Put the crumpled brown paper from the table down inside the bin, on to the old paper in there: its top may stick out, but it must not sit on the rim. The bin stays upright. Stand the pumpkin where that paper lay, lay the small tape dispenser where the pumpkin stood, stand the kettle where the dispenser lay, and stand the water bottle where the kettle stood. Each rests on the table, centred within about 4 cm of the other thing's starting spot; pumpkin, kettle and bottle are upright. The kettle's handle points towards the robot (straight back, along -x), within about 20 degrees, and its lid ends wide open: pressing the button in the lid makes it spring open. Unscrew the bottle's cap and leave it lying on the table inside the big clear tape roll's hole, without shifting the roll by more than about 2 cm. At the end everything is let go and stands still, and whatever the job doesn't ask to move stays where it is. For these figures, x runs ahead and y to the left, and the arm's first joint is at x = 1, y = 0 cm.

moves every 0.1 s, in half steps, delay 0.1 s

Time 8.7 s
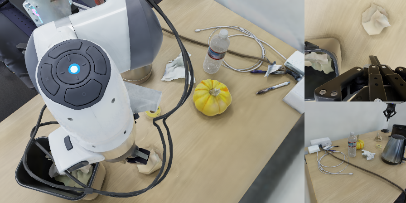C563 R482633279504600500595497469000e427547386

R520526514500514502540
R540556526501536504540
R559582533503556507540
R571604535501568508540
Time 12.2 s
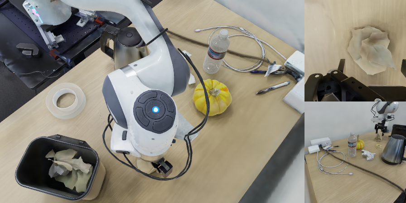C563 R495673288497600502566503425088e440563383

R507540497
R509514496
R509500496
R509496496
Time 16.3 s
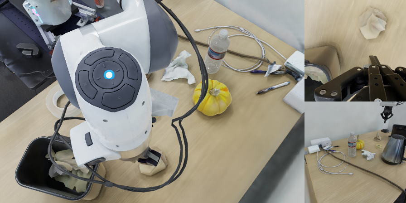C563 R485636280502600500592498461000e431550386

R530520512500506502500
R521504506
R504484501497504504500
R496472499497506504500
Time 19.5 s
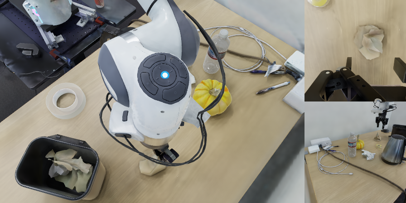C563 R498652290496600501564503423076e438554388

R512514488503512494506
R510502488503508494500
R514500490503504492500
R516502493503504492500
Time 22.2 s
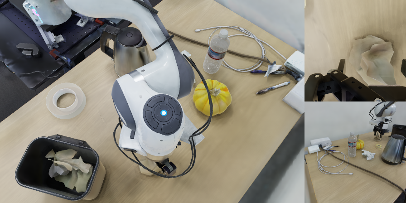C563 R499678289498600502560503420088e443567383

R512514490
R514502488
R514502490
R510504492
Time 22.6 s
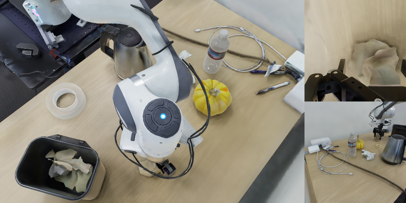C563 R500681289499600502560502420088e443569383

R505508495
R503508496500500500460
R500506498500500500460
R500504498500500500460
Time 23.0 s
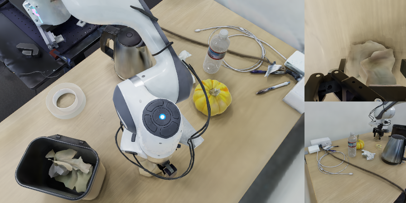C563 R501681288500600501560501420077e443570382

R500500500500500500460
R500498500500500500460
R500498502500500500460
R500500502500500500460
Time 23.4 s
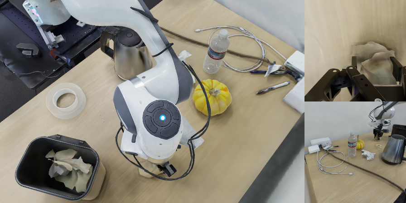C563 R501682288500600501560501420055e443571382

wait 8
R498494502
R498490502
R498484502
R498478502
R498478502
R498478502
R497482504
R495484505
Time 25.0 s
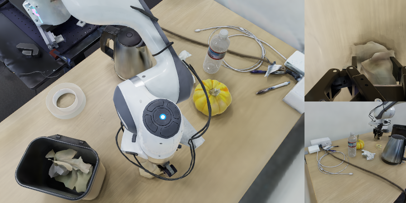C563 R501681288500600500560500420054e443570382

R495486505
R495486505
R495488505
R495490507
R493496507
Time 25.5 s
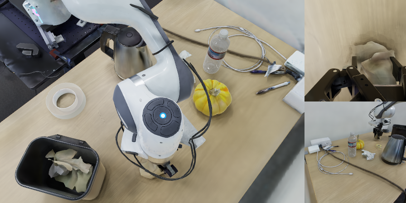C563 R502679287501600500560500420054e443570382

R493498507
R495502505
R495502503
hold
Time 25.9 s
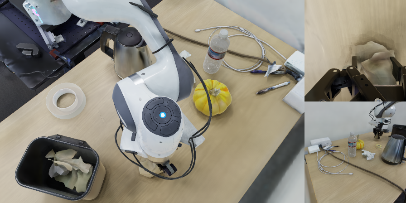C563 R501679288500600501560501420054e442569383

hold
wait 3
R500482498
R500464498500498500490
R498424500500490500490
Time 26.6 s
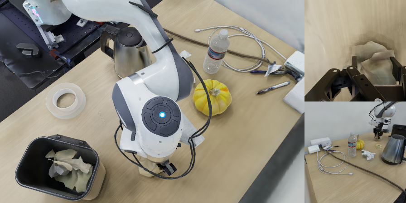C563 R501678288500600501560501420054e442568383

R494388499500484502490
R484360499500474502490
R474344499500468502490
R454344498500462502490
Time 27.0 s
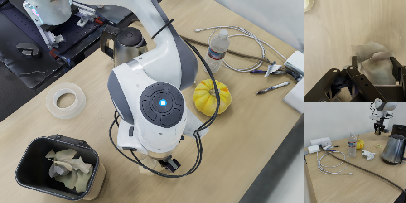C563 R501662288501600501567500426054e440561385

R438350495497458504490
R411370488497454504490
R393388486497454506490
R369424482499454504490
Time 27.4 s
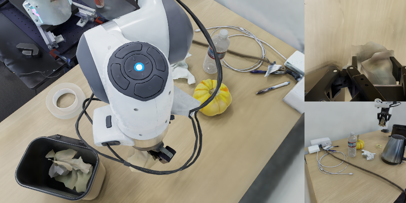C563 R492639286502600501581499442054e434549388

R355452482499454504490
R345480480499456504490
R343496479497458504490
R352510477495462503490
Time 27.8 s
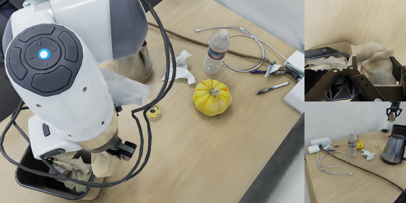C563 R470630283501600503593500462054e424540390

R362518477493468503490
R406542483493478505490
R443564488495486505490
R479576490495492505490
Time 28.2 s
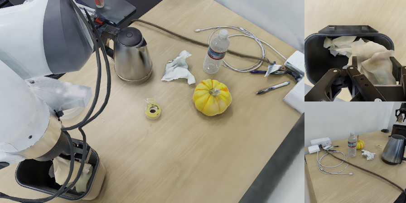C563 R450633281502600503597499476054e417537391

R498580489495494505490
R503576484493496505490
R502574478493498505490
R500564476493498505490
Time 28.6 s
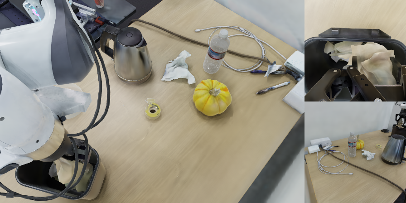C563 R449643282501600503598499479054e417538390

R500556476495498503490
R502544476495498503490
R502534478495498503490
R502524478495498503490
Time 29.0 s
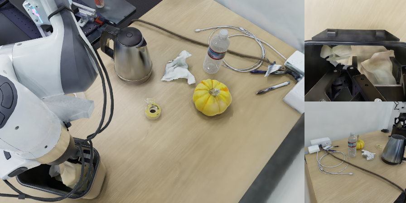C563 R448650282501600503598500479053e418540388

R504518478495498503490
R502514478493498503490
R502512476493498503490
R502512478495498503490
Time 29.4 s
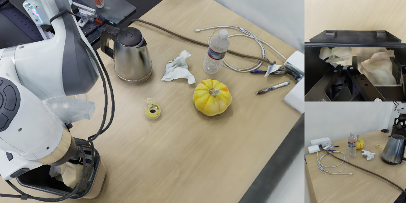C563 R448651282501600503598500479053e418540388

R502512478
R502510480
R502508480
R501504484
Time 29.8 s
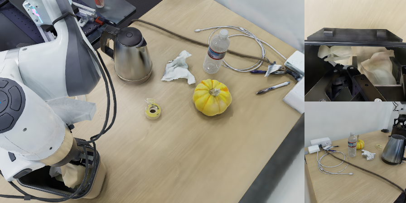C563 R448652281500600502598501480053e418541387

R502500488
R501498492
hold
hold
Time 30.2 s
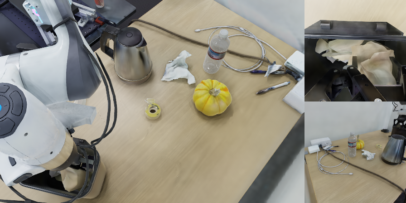C563 R448653279499600501598501481053e418542386

R501498506
R499498506
R499498506
R499498506
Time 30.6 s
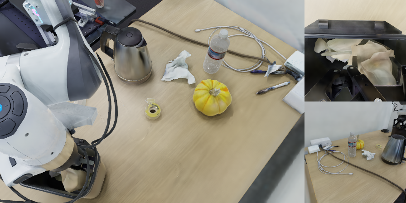C563 R449653279499600500598501480053e418542386

R499498504
R499498504
hold
hold
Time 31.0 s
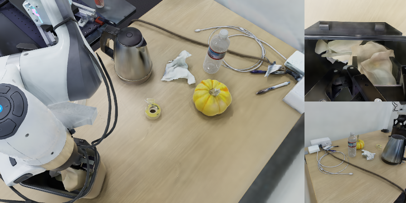C563 R449653279499600501598501480053e418542386

R500498502498500500514
R500498502498500500514
R500498502498500500514
R500498502498500500508
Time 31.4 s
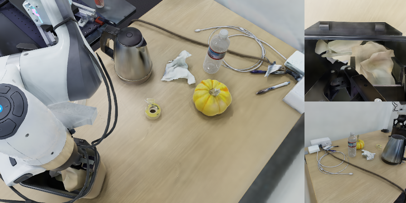C563 R449653279499600501598501480063e418542386

hold
hold
hold
hold
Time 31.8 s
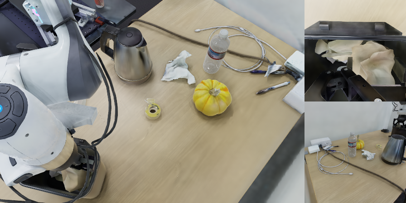C563 R449653279499600501598501480067e418542386

hold
R499500504
R499500504
R499478504
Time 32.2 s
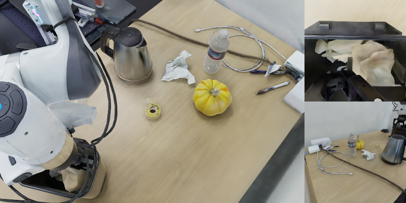C563 R449653279500600500598501479067e418542386

R500456502
R505422505
R510400510
R551410534
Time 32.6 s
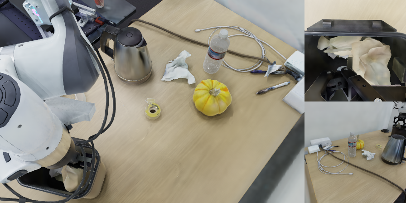C563 R449647279500600499598500480067e418539388

R588432553
R629466574504498501521
R649494588506496501521
R653512595506496503520
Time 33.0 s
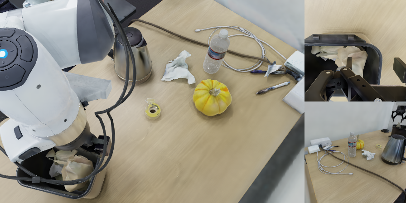C563 R462636286501600499598499480075e420535394

R650518593504498503506
R648516590
R647516586502498500500
R648516580
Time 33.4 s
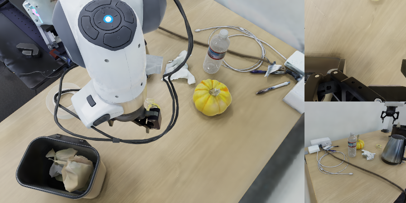C563 R487638302500600500598500481088e427534399

R651518576500496500500
R653522573
R660526568
R665528563500498502500
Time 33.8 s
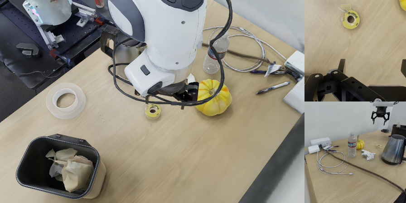C563 R509638317500600500598500483088e433535403

R668532559
R666536559502498502500
R662538558
R633542541
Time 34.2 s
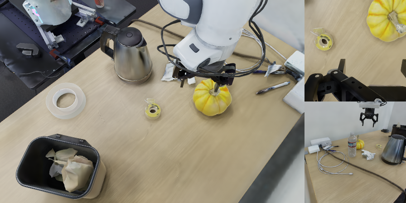C563 R533641331501600499599499484088e443541405

R603544525
R562536503
R534524490
R517514485
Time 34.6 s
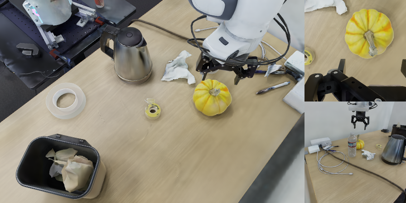C563 R547645338500600499599499484088e451549405

R511508486
R506506487
R506510489
R508508487
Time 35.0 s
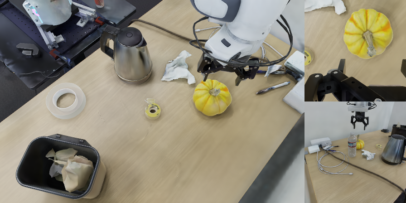C563 R547646337499600500599501484088e452551404

R513502486
R512494488
R510488492
R507488497
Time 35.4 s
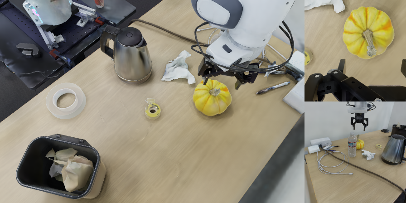C563 R548648336499600500599501483088e453554403

R502492502
R499496504
R497500506
R497500506
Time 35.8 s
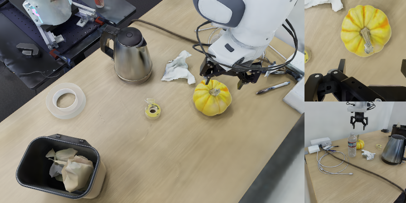C563 R549647335499600500599501483088e453554403

R497500506
R497500506
R497500506
R497500506
R497500506
R497500504
R497498504
hold
R498496502
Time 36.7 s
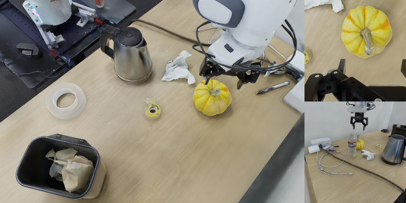C563 R548647335499600500599501484088e453554403

R500496502
hold
hold
hold
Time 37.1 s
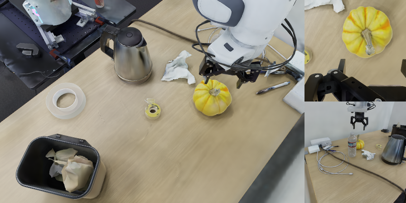C563 R548647336499600500599501484088e453554403

hold
hold
hold
hold
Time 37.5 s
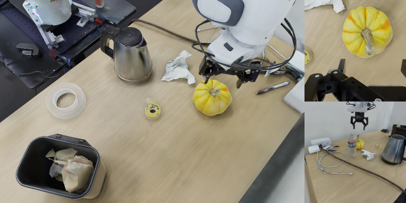C563 R548647336499600500599501484088e453553403

hold
R502520509
R503540519
R502574521
R501600518
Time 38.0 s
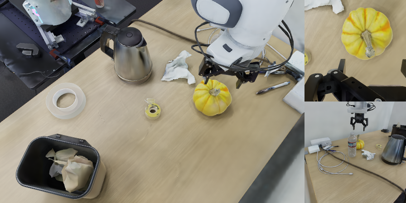C563 R548649337500600500599500484088e453554403

R502600511
R504590503
R507558497
R509532494
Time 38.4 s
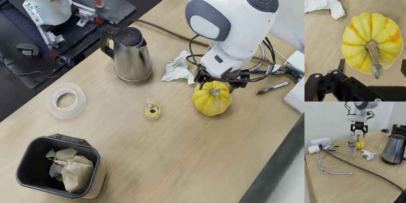C563 R547662339499600501599501485088e454556403

R509512494500502500460
R509504494500502500460
R509504494500502500460
R509504494500502500460
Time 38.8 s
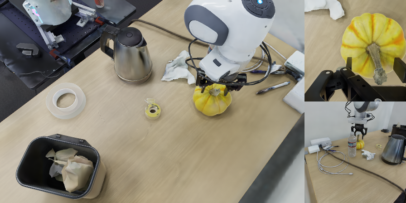C563 R547665340499600501599501485060e455557402

R509504494500502500460
R509504494500502500460
R507506495500502500472
R502508498500502502483
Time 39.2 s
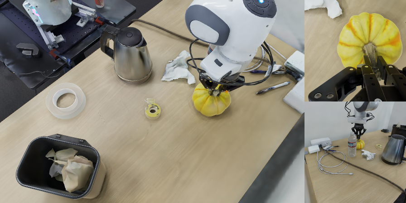C563 R548664339500600501599500485018e455557402

R502508500500502502483
R502508500500502502483
R500508500
R500508500
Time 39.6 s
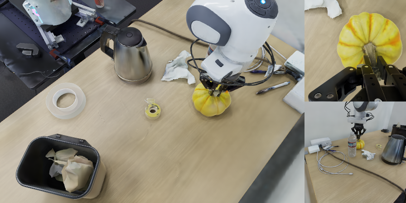C563 R548664339499600501599501485018e455558402

R500508500
R500508500
R500502500
R500494500
R500486500
R500476500
R500476500
R500476500
R500476500
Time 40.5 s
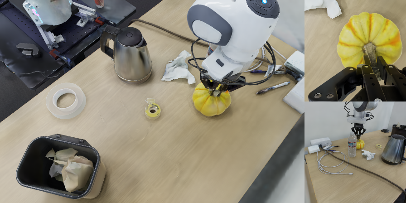C563 R549664339499600501599501484018e456559402

R500476500
R498478500
R498478500
R496482501
R495486503
R493490503
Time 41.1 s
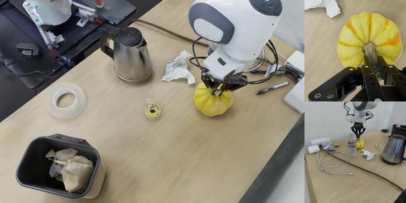C563 R549662338499600500599501484018e456558402

R493492505
R493496505
R495500505
R495502505
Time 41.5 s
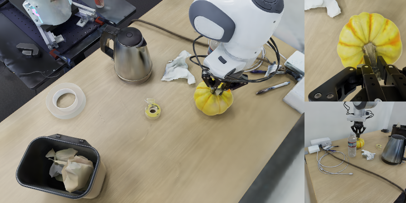C563 R549661338499600500599501484018e455558403

R495502503
R498502502
hold
hold
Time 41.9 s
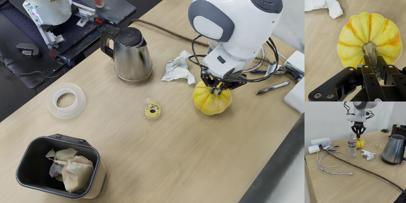C563 R548661339498600501599502484018e455557403

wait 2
R497484493
R492468488
R462452461
R432442437
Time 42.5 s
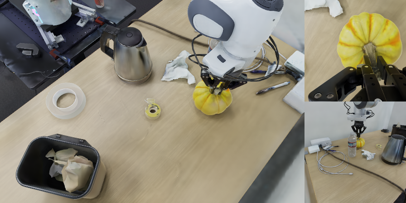C563 R548659338499600500599501484018e454556403

R400450413502500498490
R381462397
R372478391506498499490
R374492391506498499490
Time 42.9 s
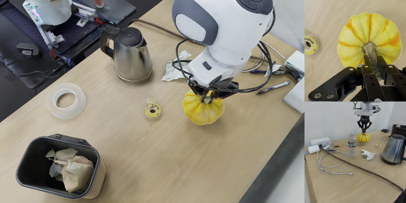C563 R535651324499600499598501481018e448551400

R379500392
R385504396504498499490
R389506396
R391510395502498498490
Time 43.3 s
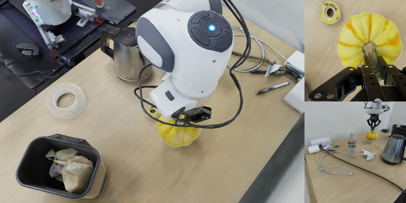C563 R515651306499600500598501479018e441549394

R396524393
R400538392
R429560412
R458574429
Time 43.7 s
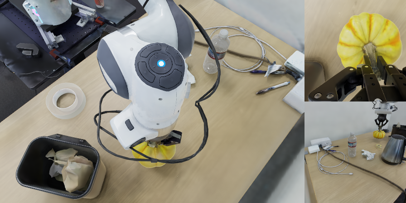C563 R496652292498600500597502477018e436550389

R493572452501496496490
R514564468501494496490
R523548476501494496490
R522534480499494496490
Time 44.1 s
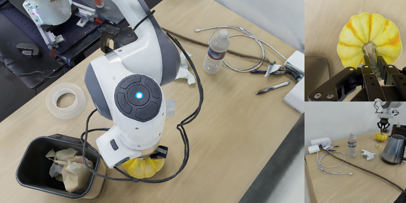C563 R490661287498600501597502477018e435554385

R520522479499494496490
R520514481499494496490
R519512483499494496490
R519512483501494496490
